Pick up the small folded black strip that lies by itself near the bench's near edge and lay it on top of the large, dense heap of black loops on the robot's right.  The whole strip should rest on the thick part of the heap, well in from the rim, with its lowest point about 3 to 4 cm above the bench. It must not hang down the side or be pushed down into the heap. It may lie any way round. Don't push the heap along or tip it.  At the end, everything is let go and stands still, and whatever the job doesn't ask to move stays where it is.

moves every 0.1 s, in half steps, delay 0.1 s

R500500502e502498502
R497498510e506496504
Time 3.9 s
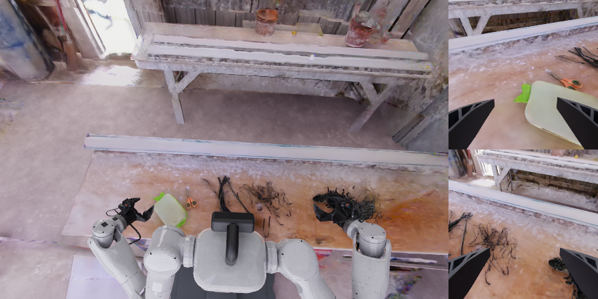C558 R614754343474558577594499533089e600722222 L411787353537559572589498455090e438768249

R493494520504500500500e513492507
R490492529e519488513
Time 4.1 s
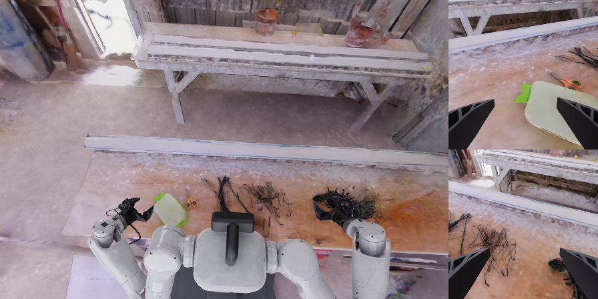C558 R614753345474558578595499533089e601721223 L411787353537559572589498455090e438768249

R484492537504500502500e527484518
R481492547506500504500e532480522
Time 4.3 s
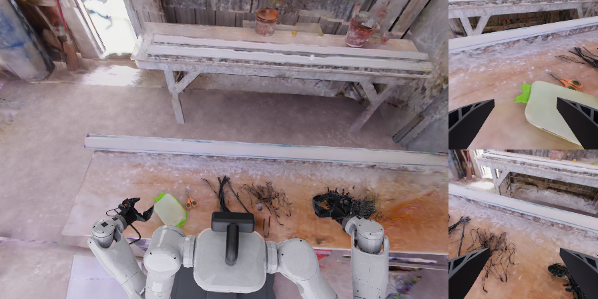C558 R613752348474556579595498532089e603720224 L411787353537559572589498455090e438768249

R475494552506500504500e538478528
R472496556504500504500e540476533
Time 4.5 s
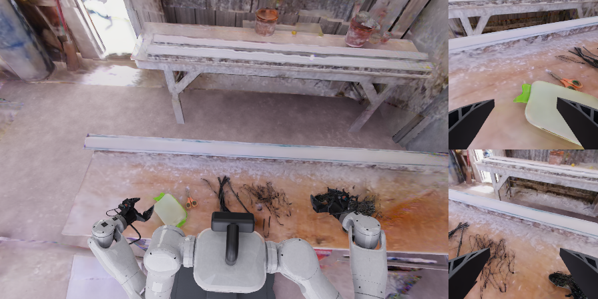C558 R611751354474553581595498531089e607718226 L411787353537559572589498455090e438768249

R464500559503500508500e543474541
R460504561501502510500e545474545
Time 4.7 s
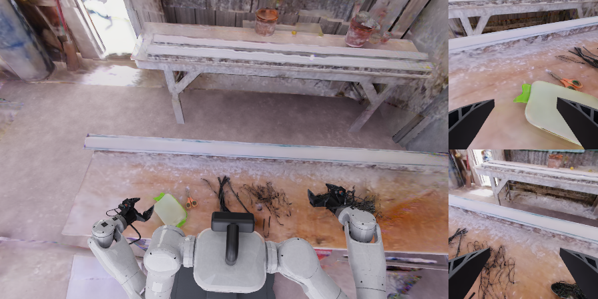C558 R609750360474551582595500530089e611715230 L411787353537559572589498455090e438768249

R458512559499506510500e543476551
R452520557497508512500e542478555
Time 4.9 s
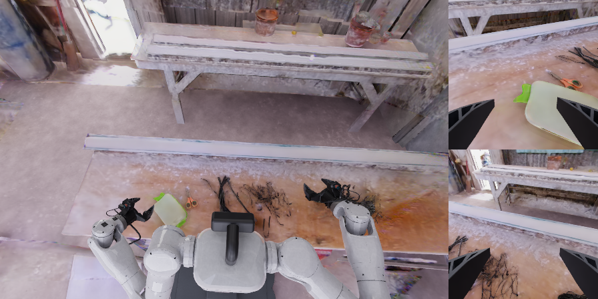C558 R605750366474550583596503528089e616713235 L411787353537559572589498455090e438768249

R447530552493508513500e542480561
R445542546489508513500e540482565
